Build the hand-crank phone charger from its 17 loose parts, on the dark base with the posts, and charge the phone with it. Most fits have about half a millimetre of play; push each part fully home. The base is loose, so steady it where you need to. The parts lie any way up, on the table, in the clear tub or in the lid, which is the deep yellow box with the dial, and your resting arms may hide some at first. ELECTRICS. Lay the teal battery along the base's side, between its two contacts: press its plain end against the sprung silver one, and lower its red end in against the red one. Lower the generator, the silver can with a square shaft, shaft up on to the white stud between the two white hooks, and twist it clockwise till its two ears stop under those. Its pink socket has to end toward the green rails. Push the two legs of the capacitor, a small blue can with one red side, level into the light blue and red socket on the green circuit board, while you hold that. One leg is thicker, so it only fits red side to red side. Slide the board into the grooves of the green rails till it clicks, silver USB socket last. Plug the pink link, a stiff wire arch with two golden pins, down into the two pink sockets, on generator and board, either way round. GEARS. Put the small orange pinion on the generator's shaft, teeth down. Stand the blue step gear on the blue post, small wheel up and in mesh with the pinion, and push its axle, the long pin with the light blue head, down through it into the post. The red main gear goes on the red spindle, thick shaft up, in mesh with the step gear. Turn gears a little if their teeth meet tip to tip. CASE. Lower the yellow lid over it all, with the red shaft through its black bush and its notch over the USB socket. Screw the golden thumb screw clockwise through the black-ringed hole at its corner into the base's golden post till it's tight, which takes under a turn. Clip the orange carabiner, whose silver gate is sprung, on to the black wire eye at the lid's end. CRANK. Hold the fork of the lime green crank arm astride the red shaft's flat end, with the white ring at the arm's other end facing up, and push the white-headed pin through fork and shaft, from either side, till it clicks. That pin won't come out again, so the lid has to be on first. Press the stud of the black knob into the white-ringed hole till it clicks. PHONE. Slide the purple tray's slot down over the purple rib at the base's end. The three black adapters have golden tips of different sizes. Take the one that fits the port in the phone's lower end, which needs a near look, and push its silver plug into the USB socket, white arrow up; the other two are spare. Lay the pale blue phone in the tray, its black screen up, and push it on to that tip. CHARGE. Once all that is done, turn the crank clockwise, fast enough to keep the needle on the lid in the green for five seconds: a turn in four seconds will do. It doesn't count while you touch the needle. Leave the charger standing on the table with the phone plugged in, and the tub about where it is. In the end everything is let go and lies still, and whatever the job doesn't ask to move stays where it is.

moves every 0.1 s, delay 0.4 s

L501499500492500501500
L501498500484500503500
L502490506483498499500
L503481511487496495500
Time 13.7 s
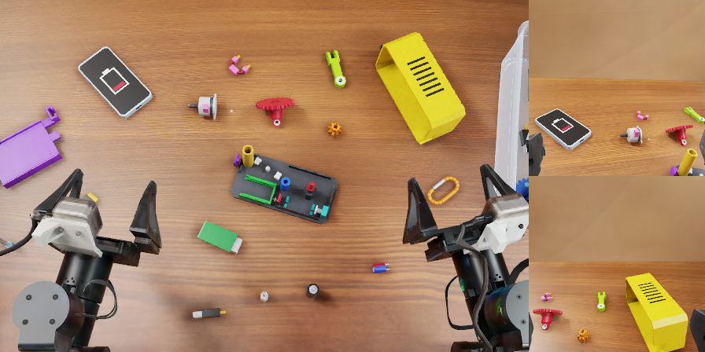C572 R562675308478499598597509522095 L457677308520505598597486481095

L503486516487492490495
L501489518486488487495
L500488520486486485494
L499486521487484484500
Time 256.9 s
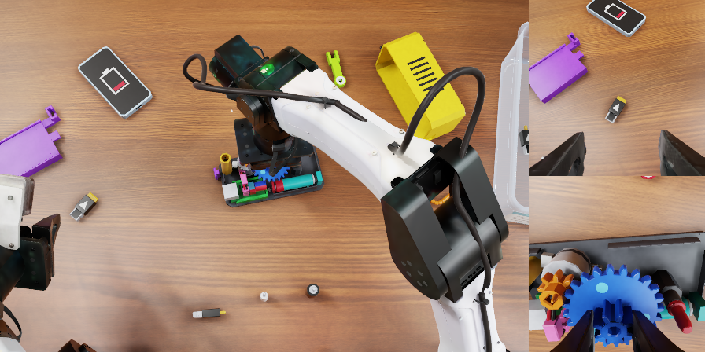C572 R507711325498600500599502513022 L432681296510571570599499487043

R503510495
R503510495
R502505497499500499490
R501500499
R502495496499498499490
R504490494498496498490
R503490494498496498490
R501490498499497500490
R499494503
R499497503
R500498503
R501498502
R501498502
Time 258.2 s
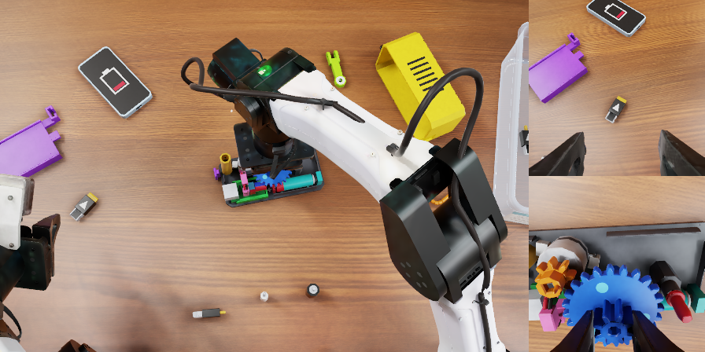C572 R508711323500600498599501515022 L432681296510571570599499487043

R501498502
R502498502
R502498502
R501498502
R501498502
R501498502
R501498501
hold
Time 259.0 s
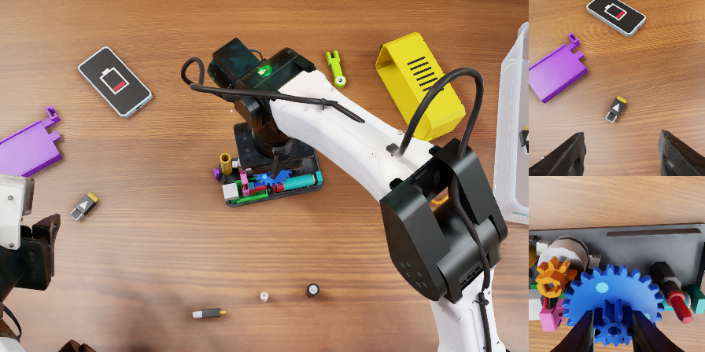C572 R508711323500600498599501516022 L432681296510571570599499487043

hold
hold
R499498501
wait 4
R501500500500502500490
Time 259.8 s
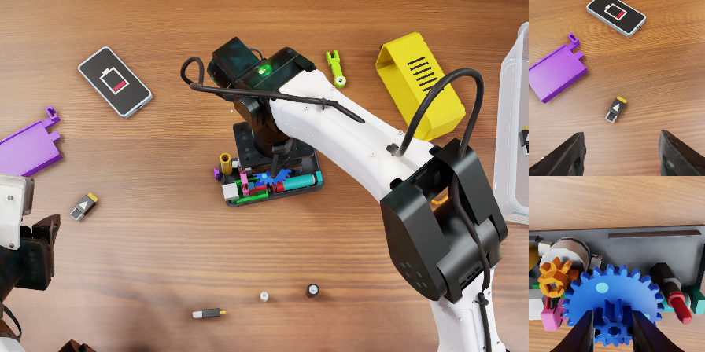C572 R507711323499600499599501517022 L432681296510571570599499487043

R501500500500503500490
R502500501500504499490
R504501501500506499490
R503501502500506500490
R504501502500507500490
R504502501500505499490
R504502500500504499490
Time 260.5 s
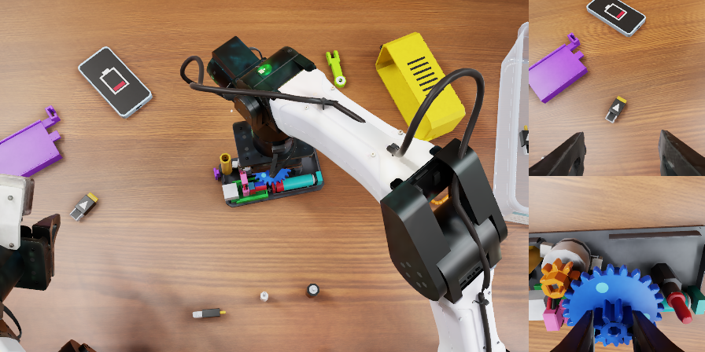C572 R507711323499600499599501516022 L432681296510571570599499487043

R504503500500503499490
R504505500
R504505499
R503506499
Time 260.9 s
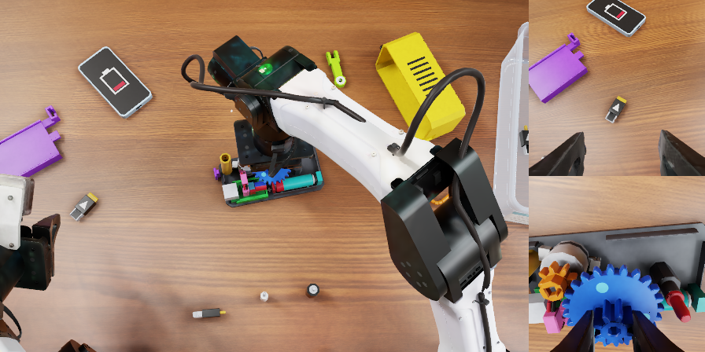C572 R507711324499600499599501512022 L432681296510571570599499487043

R504506499
R504506498
R504506498
R504506498
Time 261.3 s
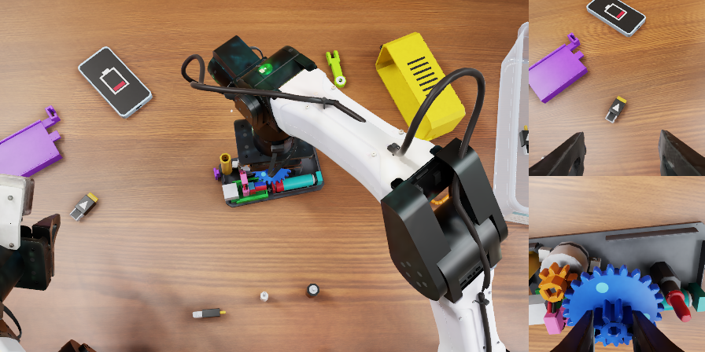C572 R507711324499600499599501511022 L432681296510571570599499487043

R504505498
R504504498
R502502499
R502501499
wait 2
